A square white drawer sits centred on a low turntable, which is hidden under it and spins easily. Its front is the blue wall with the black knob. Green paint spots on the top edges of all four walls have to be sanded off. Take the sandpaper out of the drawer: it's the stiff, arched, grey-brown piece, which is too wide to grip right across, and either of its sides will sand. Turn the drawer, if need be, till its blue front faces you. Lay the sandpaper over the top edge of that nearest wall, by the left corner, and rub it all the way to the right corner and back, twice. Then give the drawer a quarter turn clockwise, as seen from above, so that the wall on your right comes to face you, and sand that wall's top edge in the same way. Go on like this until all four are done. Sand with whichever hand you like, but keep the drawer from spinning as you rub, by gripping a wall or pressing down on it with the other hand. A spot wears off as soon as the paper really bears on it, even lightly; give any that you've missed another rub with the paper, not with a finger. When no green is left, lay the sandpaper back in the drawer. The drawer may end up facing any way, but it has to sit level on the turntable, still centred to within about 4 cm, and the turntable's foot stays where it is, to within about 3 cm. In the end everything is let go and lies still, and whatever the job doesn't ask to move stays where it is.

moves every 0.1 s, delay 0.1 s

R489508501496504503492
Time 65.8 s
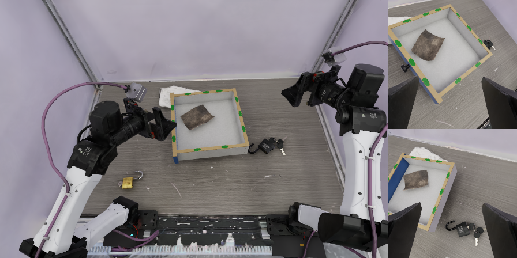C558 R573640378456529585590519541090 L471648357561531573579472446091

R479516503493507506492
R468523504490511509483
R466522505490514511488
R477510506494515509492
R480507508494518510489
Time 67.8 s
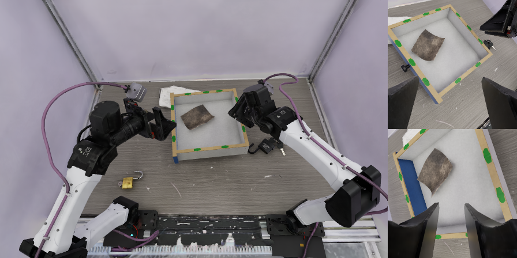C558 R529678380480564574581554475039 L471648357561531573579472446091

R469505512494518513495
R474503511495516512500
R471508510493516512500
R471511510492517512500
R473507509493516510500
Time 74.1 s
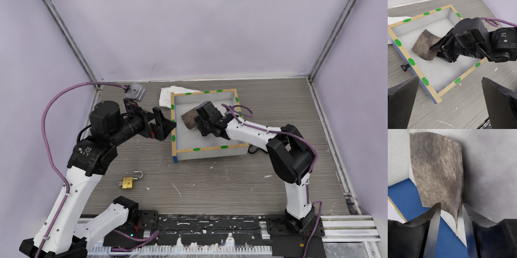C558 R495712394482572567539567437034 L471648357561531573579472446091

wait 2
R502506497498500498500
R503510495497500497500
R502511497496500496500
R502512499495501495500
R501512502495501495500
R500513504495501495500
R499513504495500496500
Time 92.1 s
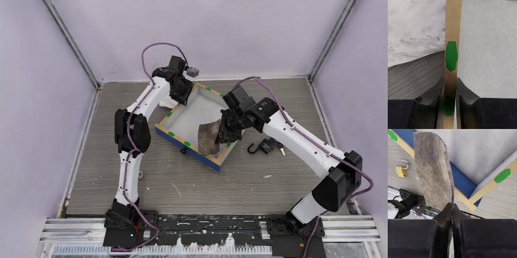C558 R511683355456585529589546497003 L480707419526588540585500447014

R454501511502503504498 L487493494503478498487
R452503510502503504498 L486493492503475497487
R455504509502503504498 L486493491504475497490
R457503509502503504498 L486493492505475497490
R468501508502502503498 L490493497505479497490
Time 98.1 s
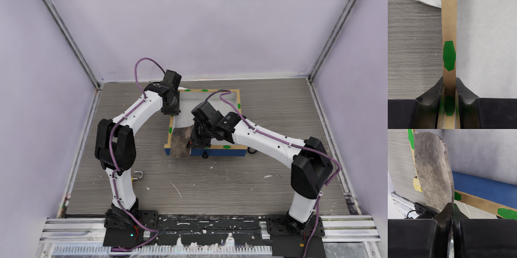C558 R486696358449579533583555497003 L469706404500586550600502497013

R500516502
R501519501
R500500500500500500498
R500500500 L502500499
L502500499
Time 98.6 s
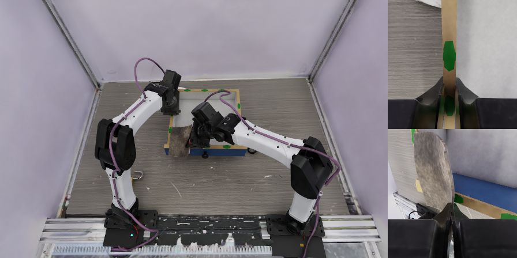C558 R484696359446577534582557498003 L468706404500586550600502497013

L502500499
L502501499
L502501499
R515506500498501496498 L502501499
R529512499497501491498 L502501499
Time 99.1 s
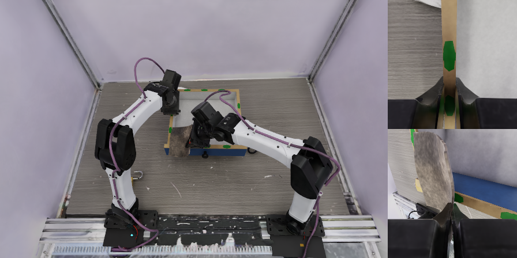C558 R484696359447578534582557498003 L468706405500586550600502497013

R543518498495502487498 L502501499
R545519495495502486498
R557518494495502487498
R564518492496501488498
R571518490497500489498
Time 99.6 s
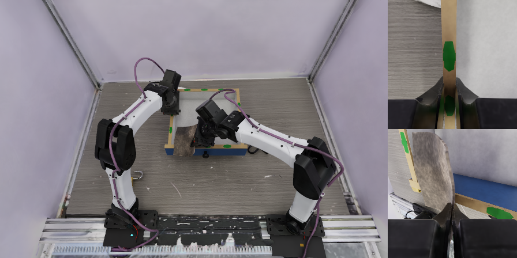C558 R491697360450580533584554496003 L469705405500586550600501497013

R562517490497499490498
R559517489497498491498
R557517487497497492498
R561517486497497493498
R555517486496497493498
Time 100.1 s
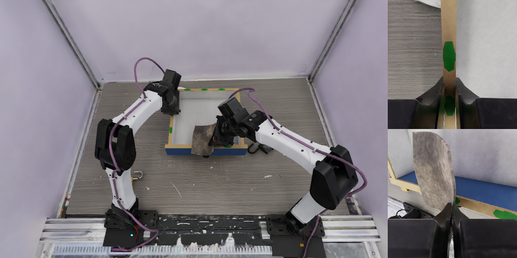C558 R509696360453581535585552494003 L469705405500586550600501498013

R554516485496497493498
R553516484496496493498
R558517483496496494498 L500502499
R552516482496496493498
R551515482497496496498 L500502499
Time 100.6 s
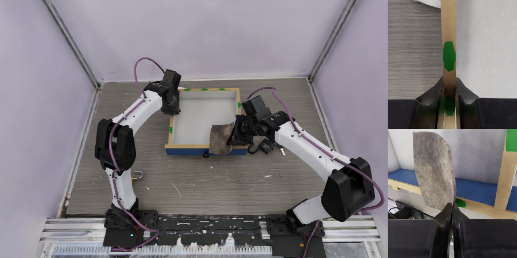C558 R526696361454581535585552492003 L469705405500586550600501497013

R549513481497495498498
R554511481498495500498
R545510482498495500498 L499502499
R512507483499493502498
R480503485500492504498
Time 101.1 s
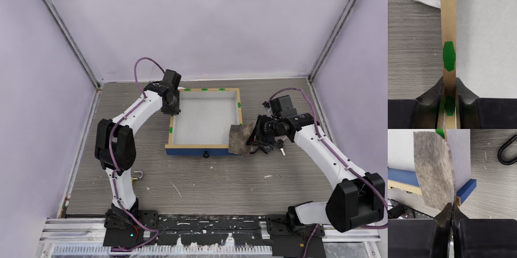C558 R544696360454581537585552491003 L469705405500586550600501497013

R471502486500493505498
R463502491500495505498 L499502499
R461503499501499504498 L499502499
R455503502501501503498 L499502499
R461503504501502502498 L499501499
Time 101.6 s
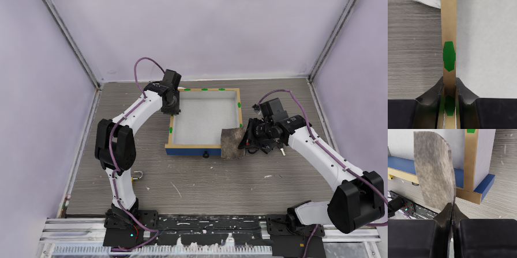C558 R533697356449580532584554498003 L469705405500586551600501497013

R461499508502503503498 L499501499
R461499511502504502498 L501502498
R455499511502504502498 L501502498
R462500510502503501498 L501502498
R462500509502504501498 L501502498
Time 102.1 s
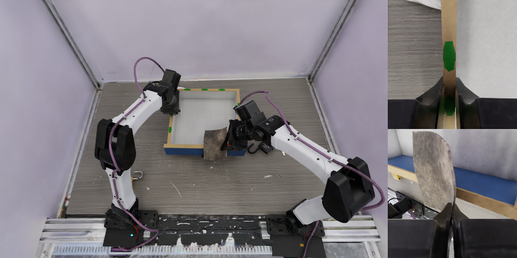C558 R516697355448580531584555499003 L468705405500586551600502496013

R462500509502504501498 L500502498
R456501509502504501498 L500502498
R462501508502503501498 L500502498
R462501508501503501498 L500502498
R462502508501503501498 L500502498
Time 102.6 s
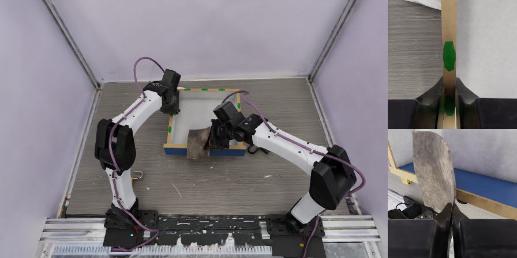C558 R501697357448580532584555499003 L468705405500586551600502496013

R456502508501503501498 L500502498
R463503506 L500502498
R463505506500503498498 L500501499
R463508506499504495498
R469508506499504494498
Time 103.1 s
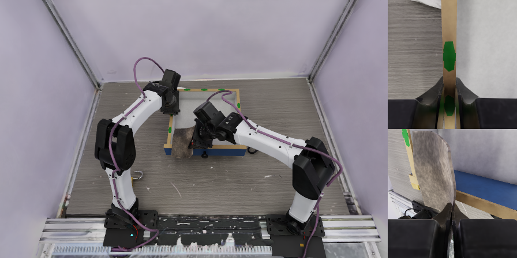C558 R485697358448579532583555499003 L468705405500586550600502497013

R499513501497503492498
R531516498496504490498
R543518497496504489498
R556518495496503490498
R566517495496503490498
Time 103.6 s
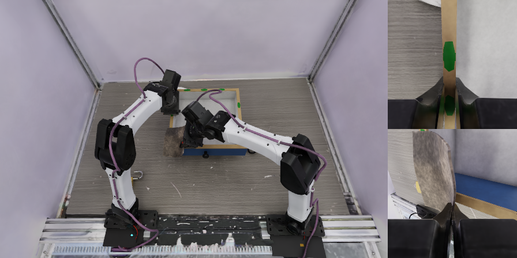C558 R480697359450580533584554498003 L469706404500587550600501498013

R572517494497502490498
R561517493497500491498
R558517491497499492498
R557517490497498492498
R563517488497498492498
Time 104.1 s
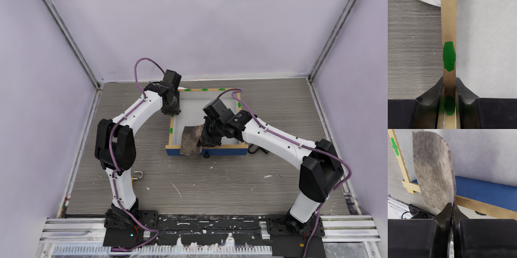C558 R497697360452581534585553494003 L469706404501587550600500498013

R557516489497498492498
R556516487497497492498
R556517486497496493498
R560517485496496493498
R554517485496497493498
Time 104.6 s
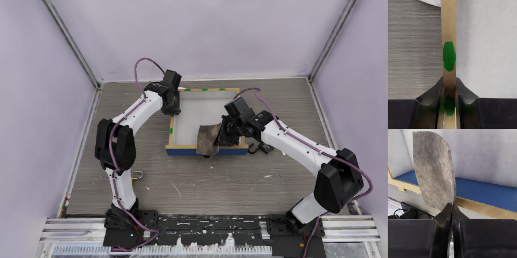C558 R514696360453581535585552493003 L469706404501587550600500498013

R553516484496496493498
R552517482496495494498
R558517482496496494498
R551517482496496494498
R549514481497495497498
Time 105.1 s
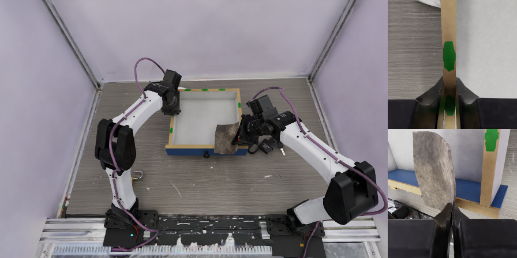C558 R531696361454581536585552492003 L469706404501587550600501497013

R548512480498494499498
R545511481498494501498
R516508483499494501498
R483505485499493503498
R460503487500493504498
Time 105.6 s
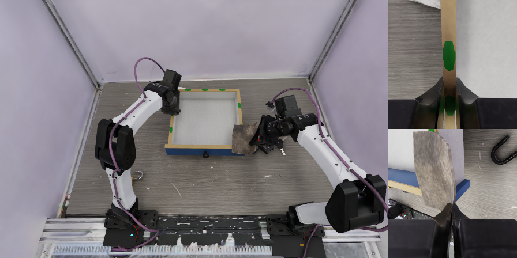C558 R545697359453581536585552492003 L469705405501586550600501496013

R464502491501495505498
R464503499501500504498 L500501499
R463504504501502503498 L500501498
R456506506500503502498 L501501498
R461503506501502502498 L500501499
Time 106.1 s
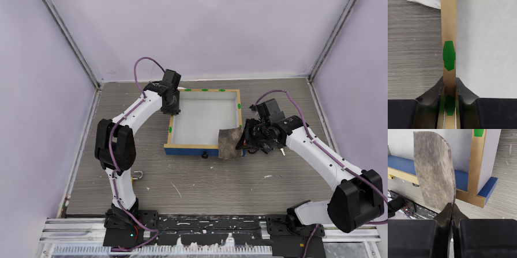C558 R530697355449580532584554499003 L469705405501586551600502495013

R462500509501504502498 L502502498
R461500510502504502498 L502501498
R456500510502504501498 L501501498
R462500509502503501498 L501501499
R463501509502504501498
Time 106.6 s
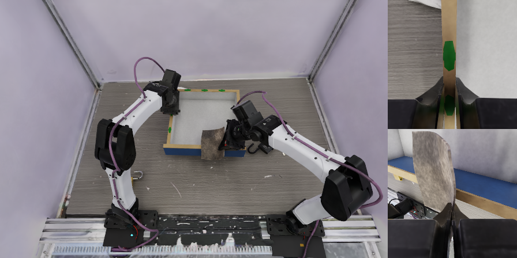C558 R514697356448580531584555499003 L468705405500586550600502495013

R462501509501504501498 L502501499
R456502509501504501498 L502501499
R462502508501503501498
R462503507502503501498
R463503507501503500498
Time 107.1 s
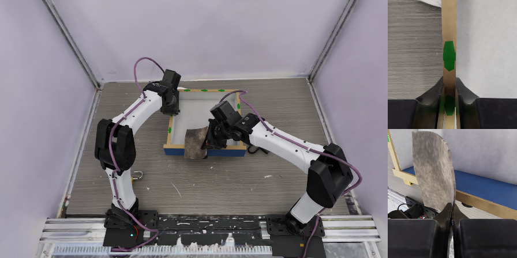C558 R499697357448579531583555499003 L468705404500587550600502496013

R460503507501503500498
R464504506
R475486505499503497498
R483468504498504494498
R491469503498503494498
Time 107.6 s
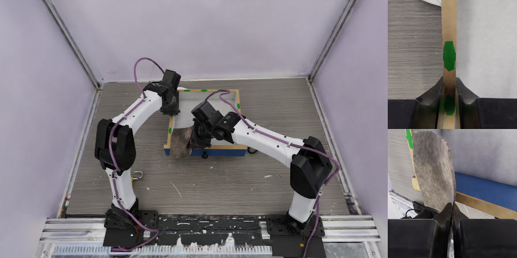C558 R484696359449580532584554498003 L468706404500587549600502497013

R500480499498503496498 L500499502
R509500494497502495498 L500499502
R510509494496502495498 L500499502
R506505497498501498498 L500499502
R503503499 L501499502
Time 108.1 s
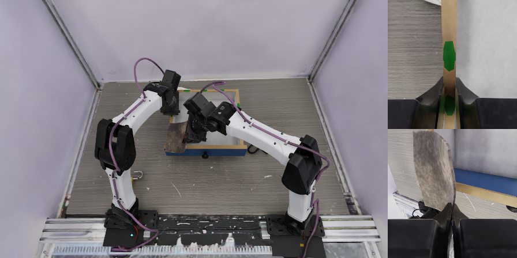C558 R483688359453582532586551496002 L468706404500587549600501498013

R501502500 L501499502
R501502500 L501499502
L500499502
R501502500 L500499502
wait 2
R499497501
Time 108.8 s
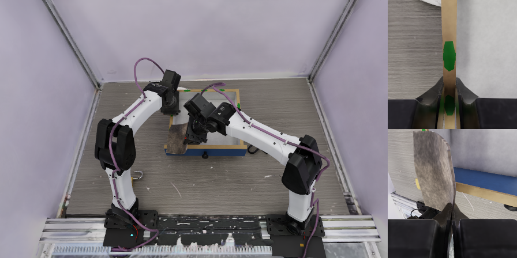C558 R483690359454583531587550495002 L468706404500587550600501497013

R499496501
R499496501
R499497501
R499497500
R499497500
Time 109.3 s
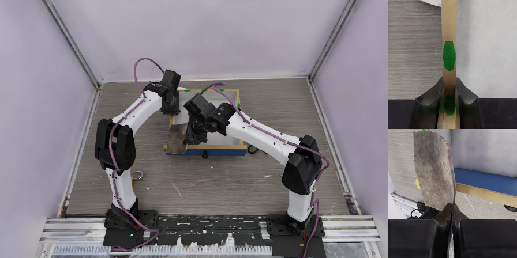C558 R483690359454583532586550495002 L468706404501587550600501497013

R500497500
R500497500
R500498500
R500498499
R500497500
R500498500
R500498500
R515497498 L502499504500506500490
R530497498 L503499507500512500490
R535496496 L504499508500514500490
R539492498501498500498 L504500510499517501490
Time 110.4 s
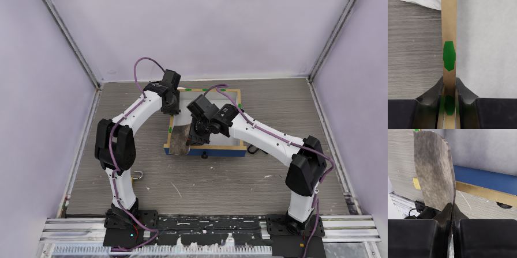C558 R488690358455583532587550494002 L469705405503586551600501493013

R539493498502496500498 L503502510498518501490
R542499495501495499498 L505504511497520501490
R534502495500495499498 L507508508495517500490
R533501495500495499498 L510509509495518500490
R534500493500494499498 L513510509494518500490
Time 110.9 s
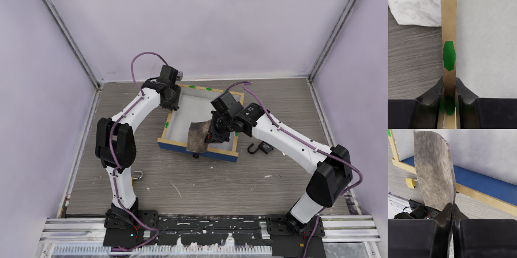C558 R504687359455582535586550493002 L470703410511584553597503477013

R542503491499494499498 L513511511494520500490
R535502493499495499498 L509512507493517500490
R535502491499495499498 L512512510493519501490
R536504489498494498498 L516512515493521501490
R531508488497493497498 L516512513493519501490
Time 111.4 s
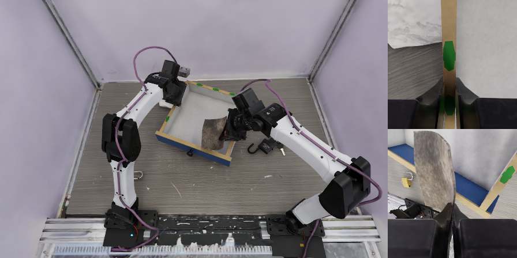C558 R517685359454581537586551495002 L475703417521584551591503458013

R521507490497494498498 L515513510493515500490
R507506491497494498498 L513510507494511500490
R500508490496494499498 L509507505495508500490
R500508491495495498498 L507508501496505499490
R500508491495496499498 L505508497496503499540
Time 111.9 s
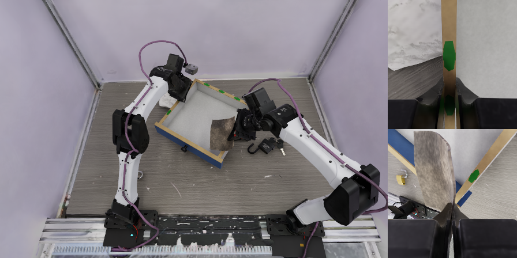C558 R524685359454581537586551497002 L480704422527585545583503445013

R500508492496496498498 L504507497496502499540
R500507494496497499498 L503508496496502499538
R500507496497498499498 L501510493494502500506
R500506498 L500514491493502501500
R500505499 L498515491493501502500
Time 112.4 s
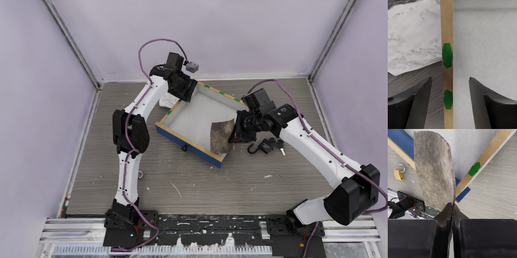C558 R524685357453582533586551498002 L481702423530583547583502444054

R500504500 L497515492493501502500
R500503501 L497515493494500502500
R500502501 L497495495498500501518
L498473498502500500518
L499464501504500499512
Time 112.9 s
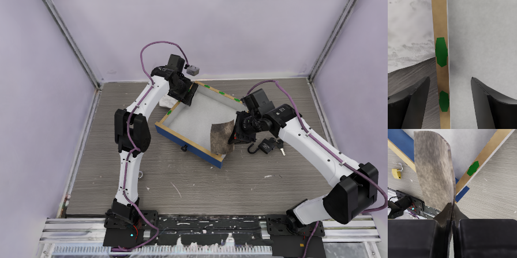C558 R524687356453583532587550498002 L481705421529587541582499443066

L499456497506495498516
L497458489505490498515
L495468485502489498511
L493466479503483498500
L493468473504477498500
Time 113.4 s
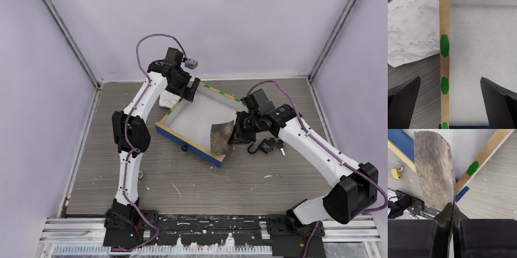C558 R524687356453583532587550498002 L481696421529585544585498447087

L493474468504472498500
L494475471506469497500
L494477476508468497500
L492479479508466497500
L491482480508465497500
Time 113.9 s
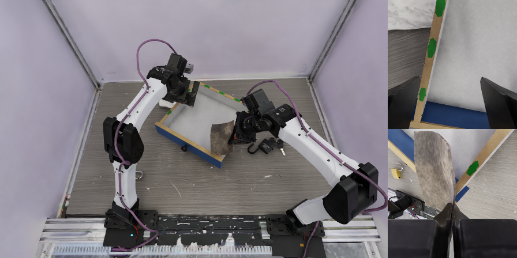C558 R524687356453583532587550498002 L480692407516587547596498471087

L490483479507465497500
L489485477507465497500
L488485475507465497500
L486487472506465498500
L485489470505465498500
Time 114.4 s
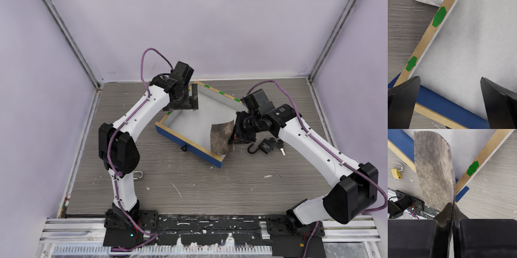C558 R524687356453583532587550498002 L480691398501586552600496505087

L483491470505464499500
L482493469504464499500
L481494468504464500500
L481494467504465500500
L480495466504465501500
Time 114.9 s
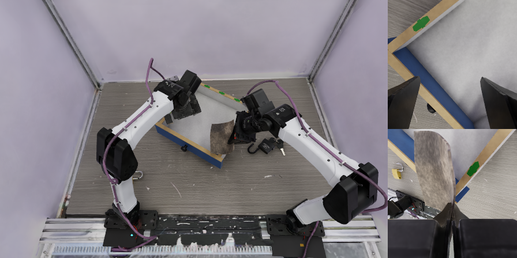C558 R524687357453582532587550498002 L480690388485586549592494539087

L479495465504465501500
L478497465504465502500
L477499465503465502500
L477507469502469504500
L478513475501474506500
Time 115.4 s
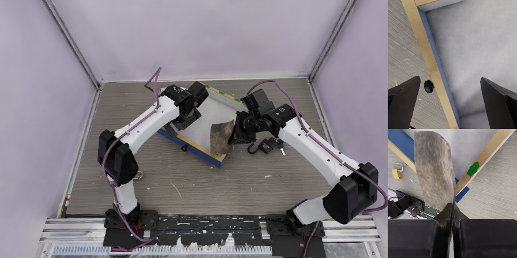C558 R524687357453582532587550498002 L479692376471588539572494569087

L479517480501480507500
L481516488501486508500
L483516493501491508500
L485514497501495508500
L486515498500497509500
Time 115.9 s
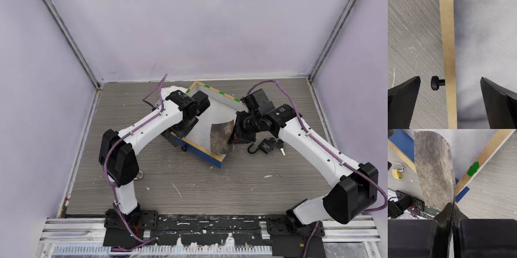C558 R524687357453582532587550498002 L477697370464588530558496581087

L488515499500498508500
L489514500500498508500
L489514500501498508500
L489513501501498507500
L489511500501499507500
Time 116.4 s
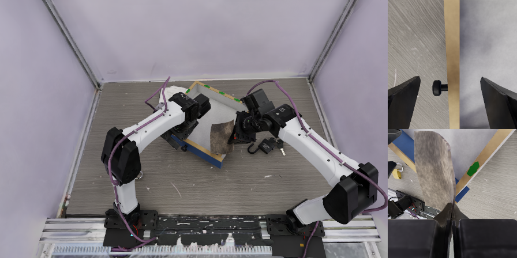C558 R524687357453582532587550498002 L476701370461588527557500582087

L489507501502499507500
L489505500502499506500
L489504500502499506500
L488504500502499506500
L489503500502499506500
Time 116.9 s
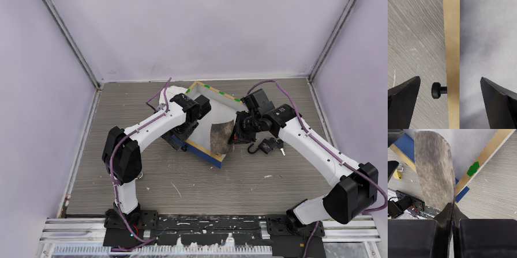C558 R524687357453582532587550498002 L476703370461588527557501582087

L490502500502499506500
L493500502502499504500
L495499501502499503500
L496500500
L497500499
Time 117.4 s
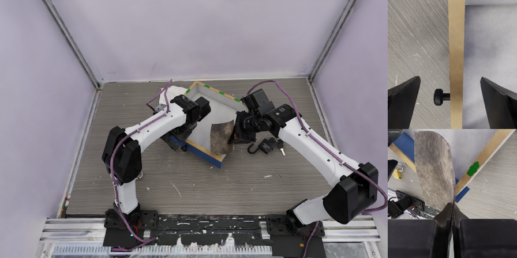C558 R524687357453582532587550498002 L474704370456585528556502583087

hold
hold
hold
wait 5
L501499499499501500460
L501499499499501499460
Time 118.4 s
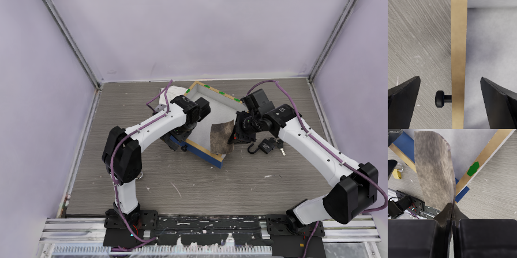C558 R524687357453582532587550498002 L473704370455585528556502583081

L501499499500500499460
L502499500500500499460
L501500500500500499460
L499499497499501500471
L496499494497501502485
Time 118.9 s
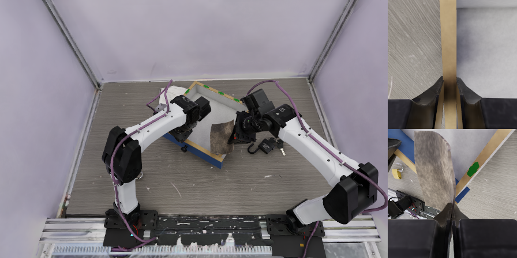C558 R524687357453582532587550498002 L475704372457585530556499583016

L496499494497501502485
L496499494497501502485
L493499498497508502490
L491499502497515502490
L488499508497523502490
L487500512497529502490
L487499520498532502490
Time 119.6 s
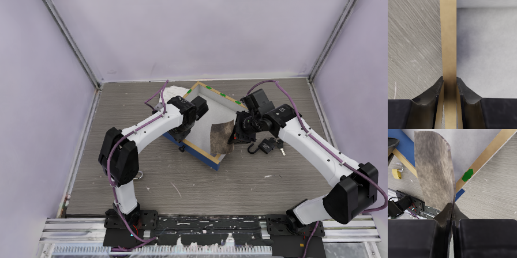C558 R524687357453582532587550498002 L472704373460585533563500578016

L488500526498534502490
L490499530499535501490
L492499533499536501490
L495499533499536501490
L498499534499537501490
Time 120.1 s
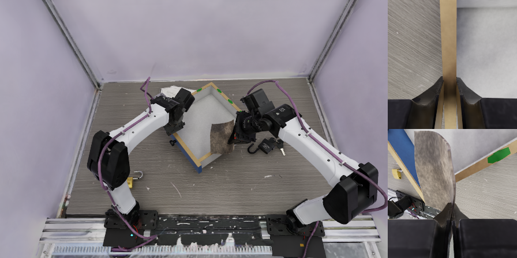C558 R524687357453582532587550498002 L467704382472585544584501554016

R485499501 L501500533499535501490
R470499502 L504500532500534500490
R463499502 L507500529501530500490
R456496507 L510501531501527500490
R455491511503502501498 L511500534501525500490
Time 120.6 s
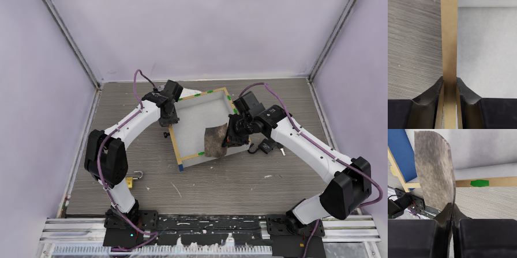C558 R517689354454584528587549499002 L465704391486586549597501525016

R451488513504503502498 L512500537501525500490
R460489511504503502498 L512501532502521499490
R461492510503503502498 L511501526502517499490
R463492510503503501498 L511501523502513499490
R461491511503503501498 L511500522503511499490
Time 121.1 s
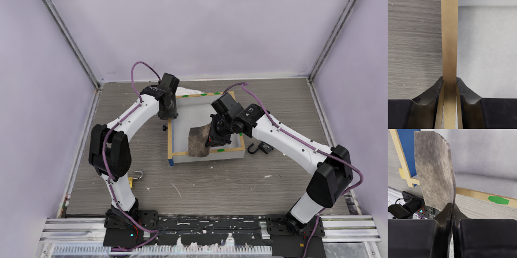C558 R502689356454584529587549499002 L466704398496587549600502506016

R464492508503502501498 L511501520502509499490
R473493507502502501498 L510501518503507498490
R480496507503502502498 L509500517503505498490
R483498506503502503498 L508501516503504498490
R485500505504502503498 L508501515504503498490
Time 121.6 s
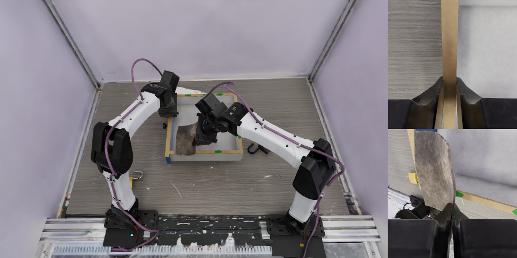C558 R491688357453583530587550499002 L466704400498588548600502499016

R485501505504501503498 L508501515504503498490
R486505505503501503498 L508501515504503498490
R487508504503500502498 L507501515504503498490
R488511503 L507500514504502498490
R490510502 L506500512504501498490
